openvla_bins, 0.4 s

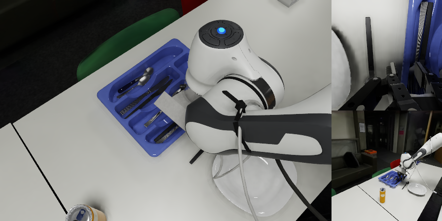R 80 28 706, -2 43 90, -72 -63 29, 32. Camera 728, 0 -45 -89

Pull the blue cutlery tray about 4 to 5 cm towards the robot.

126 126 134 127 132 134 97
